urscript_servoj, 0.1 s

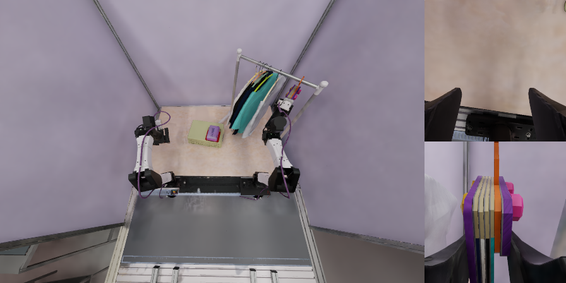R joints -4 69 53 46 29 -20, 379 -427 431, 73 -54 42, -62 -78 7, 35. L joints 12 71 72 -67 1 2, 241 356 199, 40 6 -91, 17 -99 1, 75. Camera -164 -15 962, 47 3 -88, 1 -100 -3
servoj([-0.0673, 1.2060, 0.9199, 0.7986, 0.5103, -0.3532]) # right
rq_move(157) # right
servoj([0.2139, 1.2332, 1.2535, -1.1667, 0.0253, 0.0365]) # left
rq_move(47) # left

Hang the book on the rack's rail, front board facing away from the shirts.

servoj([-0.0786, 1.1975, 0.8901, 0.8219, 0.4994, -0.3674]) # right
rq_move(199) # right
rq_move(46) # left
